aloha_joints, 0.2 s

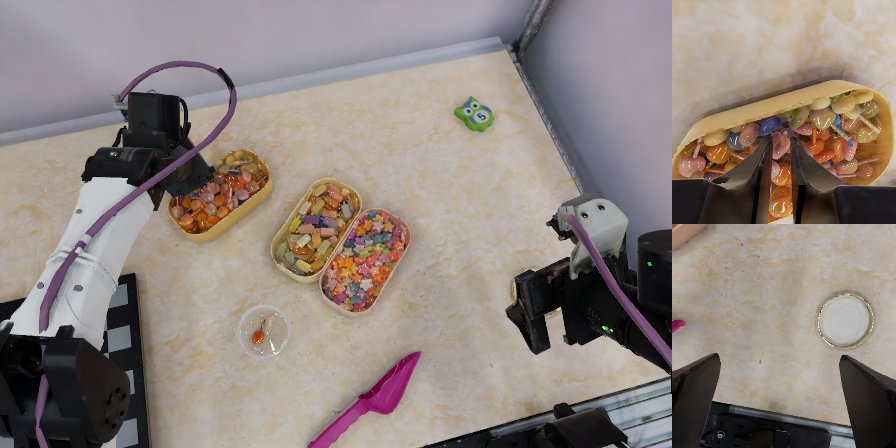R joints 0 47 57 -61 -6 -8, 203 -292 199, 62 11 -78, 18 -98 0, 86. L joints -17 137 123 -42 -7 -35, 557 135 69, 56 -5 -83, 26 -94 23, 12. Camera 152 0 740, 36 -10 -93, -24 -97 1
[-0.299, 2.393, 2.147, -0.726, -0.123, -0.607, 0.14, 0.003, 0.824, 0.997, -1.060, -0.100, -0.138, 1.00]

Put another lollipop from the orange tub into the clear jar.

[-0.300, 2.381, 2.130, -0.695, -0.119, -0.601, 0.14, 0.003, 0.824, 0.997, -1.060, -0.100, -0.138, 1.00]
